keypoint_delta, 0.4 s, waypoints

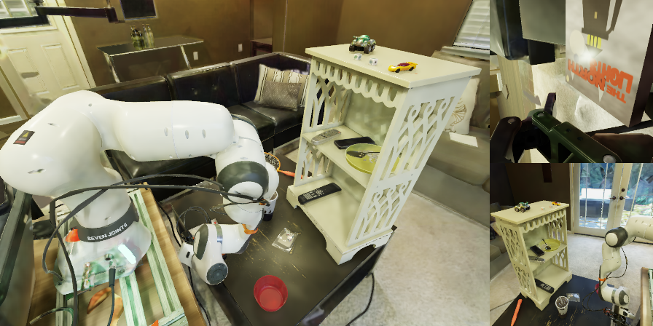R -260 885 629, -48 53 69, 30 85 -44, 85. Camera 912, -1 59 81, 100 2 0

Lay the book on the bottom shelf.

R500512504498500502503505496
